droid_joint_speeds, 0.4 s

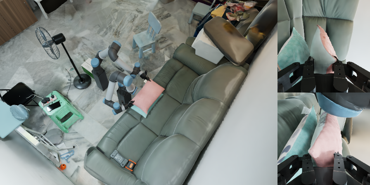R joints -350 -75 131 -62 -61 93, -76 -519 594, 94 -33 -8, 7 -4 100, 30. L joints -251 -49 92 -41 116 87, 281 -485 582, -12 -99 -3, 6 -3 100, 30. Camera -780 -1187 2771, 34 29 -89, 64 -77 0

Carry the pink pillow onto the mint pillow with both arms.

[0.00, -0.01, -0.01, 0.01, 0.01, 0.00, 0.30, 0.00, 0.00, 0.00, 0.01, -0.02, -0.01, 0.25]
